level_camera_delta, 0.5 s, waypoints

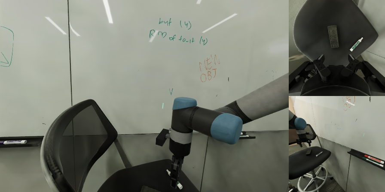R 144 367 392, 0 100 1, 43 -1 90, 85. Camera 399, 1 16 99, 100 -6 0

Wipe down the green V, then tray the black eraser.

R448574500499481500500
